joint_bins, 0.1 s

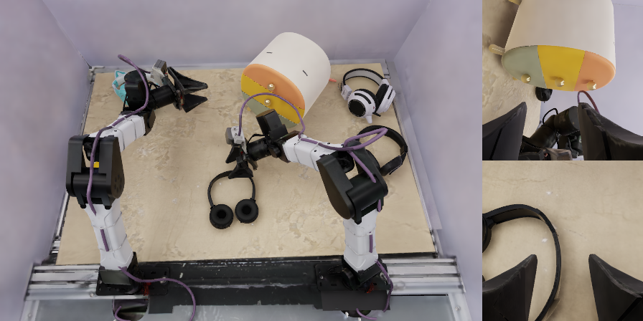R joints 29 121 73 -4 -63 -41, 322 34 44, -19 91 -36, 98 15 -15, 52. L joints -4 127 84 28 53 -80, 529 110 161, 52 -84 -15, 11 -12 99, 52. Camera -26 -8 898, 40 1 -92, -2 -100 -1

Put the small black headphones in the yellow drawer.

128 129 128 129 128 128 148 128 129 128 131 128 126 149
